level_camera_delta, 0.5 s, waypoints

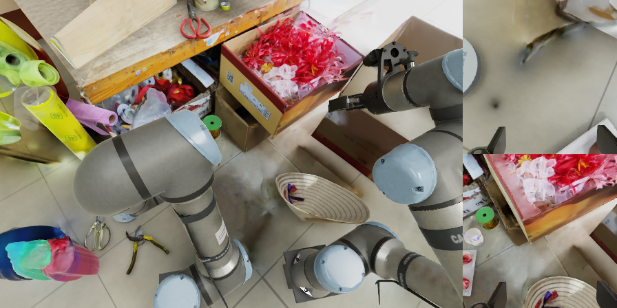R 336 474 419, -11 86 49, 99 3 17, 88. L -257 968 420, -26 95 17, 36 -7 93, 88. Camera 1096, 6 87 49, 100 -7 0

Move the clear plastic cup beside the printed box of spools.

L662498593518533536500
